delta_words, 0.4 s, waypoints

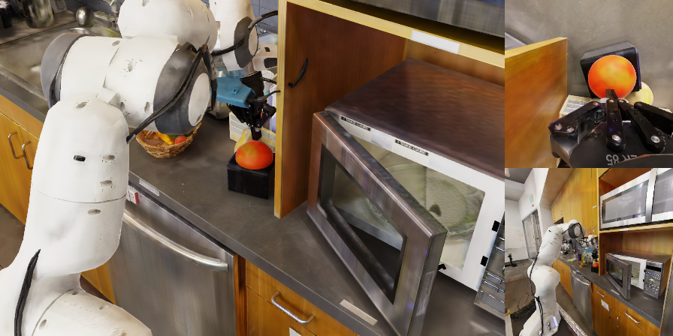R 9 700 1108, 17 98 4, -79 11 61, 0. Camera 848, 0 58 81, 100 0 0

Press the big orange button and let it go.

R down 19 away 1 tipaway 1
